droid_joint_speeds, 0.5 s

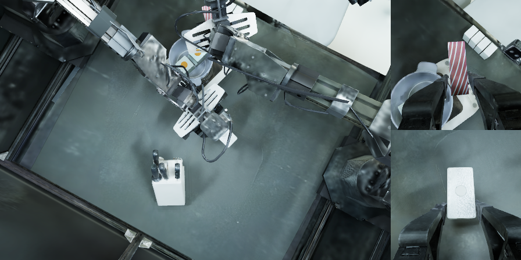R joints -8 18 21 1 10 10, 64 46 65, 7 64 -76, 95 -27 -14, 36. L joints -4 24 -10 -36 52 56, -137 -79 161, -50 -40 -77, -69 72 8, 23. Camera 152 27 778, -8 -4 -100, -47 88 0

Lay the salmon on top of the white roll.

[-0.03, 0.31, -0.51, -0.58, 0.15, 0.57, 1.00, -0.11, 0.37, -0.54, 0.09, 0.22, 0.04, 1.00]
